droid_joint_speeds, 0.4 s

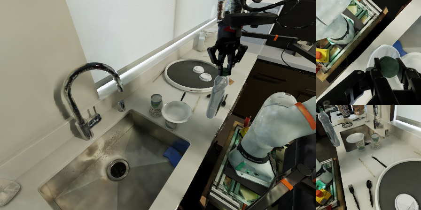R joints -4 -47 -3 -130 11 69 44, 222 24 535, -24 25 -94, 73 68 -1, 28. Camera 138 558 824, 42 -59 -68, -81 -58 0

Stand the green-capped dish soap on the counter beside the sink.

[0.05, -0.06, 0.05, -0.40, 0.01, 0.32, -0.13, 1.00]
